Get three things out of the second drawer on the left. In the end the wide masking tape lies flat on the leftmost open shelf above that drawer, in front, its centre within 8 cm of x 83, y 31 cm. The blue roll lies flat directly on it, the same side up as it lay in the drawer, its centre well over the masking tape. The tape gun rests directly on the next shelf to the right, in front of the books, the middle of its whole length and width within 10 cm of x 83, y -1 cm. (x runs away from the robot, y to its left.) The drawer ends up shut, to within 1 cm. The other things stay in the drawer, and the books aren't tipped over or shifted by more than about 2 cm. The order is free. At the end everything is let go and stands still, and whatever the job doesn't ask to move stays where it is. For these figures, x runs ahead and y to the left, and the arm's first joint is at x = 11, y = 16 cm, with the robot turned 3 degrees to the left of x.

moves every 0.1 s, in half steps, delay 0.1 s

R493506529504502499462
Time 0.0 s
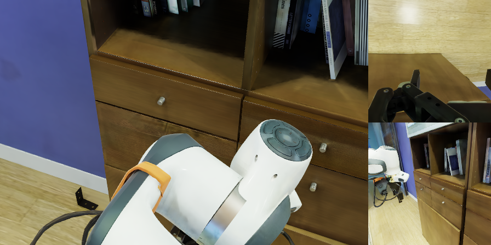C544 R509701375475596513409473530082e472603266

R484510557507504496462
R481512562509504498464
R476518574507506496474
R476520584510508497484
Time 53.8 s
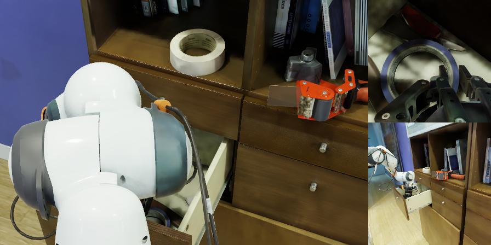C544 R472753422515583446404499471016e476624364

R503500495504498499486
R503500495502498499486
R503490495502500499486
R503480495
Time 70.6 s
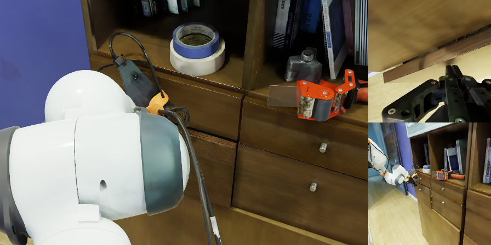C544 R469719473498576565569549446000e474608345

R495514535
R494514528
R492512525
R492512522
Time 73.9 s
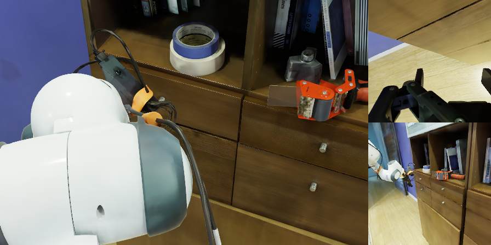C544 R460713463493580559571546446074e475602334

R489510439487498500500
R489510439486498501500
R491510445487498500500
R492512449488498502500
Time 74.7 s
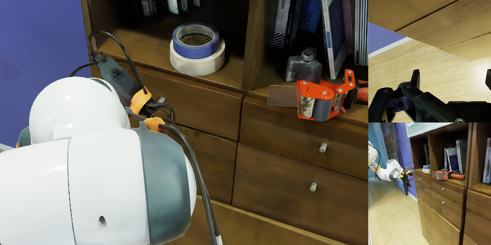C544 R459712459493582557571544445082e476600330

R492512465493500501500
R497506477
R500502487
R505500496
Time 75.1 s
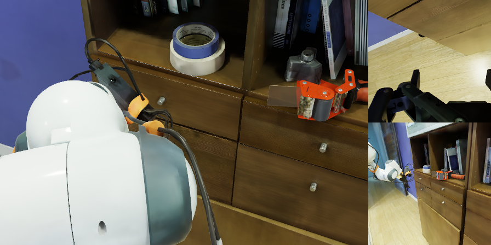C544 R458713454492584554572542445082e476599328

hold
R501500504
R498500504
R498500504
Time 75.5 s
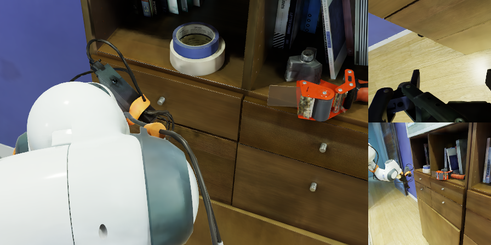C544 R458713453492584554571542444082e476599327

R498500504
R501500504
R501500504
R501500504
R501500504
R501500504
R501500504
R501500504
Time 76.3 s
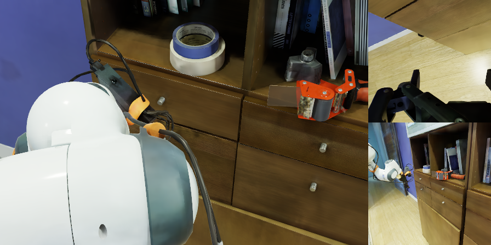C544 R458713453492584554571542444082e476599327

R501502504
R501502504
R500502503
R500502503
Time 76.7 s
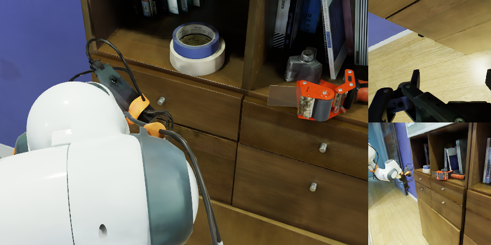C544 R458713453492584554571542444082e476599327

R500504503
R501504502
R501504502
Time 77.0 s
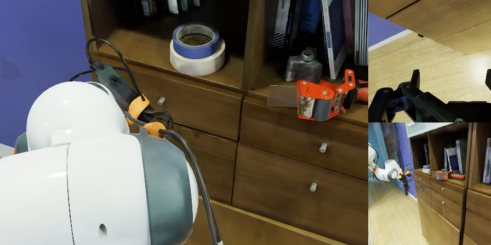C544 R458713454492584554571542444082e476599327

done
